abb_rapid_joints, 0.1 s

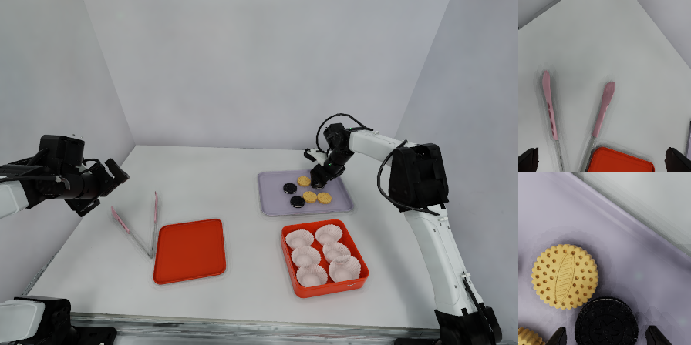R joints 16 146 127 -53 -8 -23, 538 -218 26, 26 23 -94, 64 -77 -1, 60. L joints -5 62 46 -30 -2 -46, 314 389 182, 69 0 -72, 49 -73 47, 96. Camera -167 -9 655, 76 1 -64, 3 -100 1
T_ROB_R: MoveAbsJ [16.1,145.8,127.4,-52.8,-7.8,-22.7], vmax, fine, tool0;
T_ROB_R: g_MoveTo 60.4;
T_ROB_L: MoveAbsJ [-4.5,61.6,45.6,-30.1,-2.5,-46.4], vmax, fine, tool0;
T_ROB_L: g_MoveTo 96.2;

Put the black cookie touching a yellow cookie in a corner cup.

T_ROB_R: MoveAbsJ [16.1,145.7,125.4,-50.7,-8.1,-22.4], vmax, fine, tool0;
T_ROB_R: g_MoveTo 60.2;
